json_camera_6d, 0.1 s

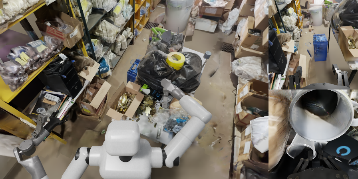R 275 53 1308, 14 31 94, -98 -7 17, 15. L -472 162 981, 38 -60 70, 92 35 -20, 72. Camera 1199, 2 -55 -84
{"right": {"position": [0.275, 0.053, 1.308], "rotation": [-0.122, 0.949, -0.291, -0.982, -0.073, 0.175], "gripper": 0.015}, "left": {"position": [-0.472, 0.162, 0.981], "rotation": [0.124, -0.722, -0.681, 0.915, 0.349, -0.203], "gripper": 0.072}}

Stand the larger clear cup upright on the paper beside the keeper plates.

{"right": {"position": [0.274, 0.055, 1.311], "rotation": [-0.123, 0.948, -0.292, -0.982, -0.073, 0.176], "gripper": 0.015}, "left": {"position": [-0.472, 0.162, 0.981], "rotation": [0.124, -0.722, -0.681, 0.915, 0.349, -0.203], "gripper": 0.072}}
